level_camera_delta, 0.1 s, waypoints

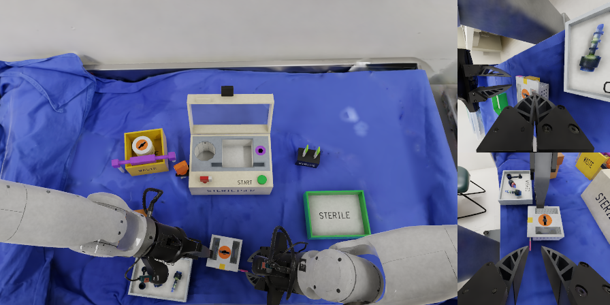R 55 784 41, -56 82 11, 17 -1 98, 23. L -48 780 71, 70 70 -12, -69 71 12, 0. Camera 825, 0 93 37, 100 0 0

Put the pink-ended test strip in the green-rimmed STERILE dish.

R499501491498500500501 L498501500500500500500
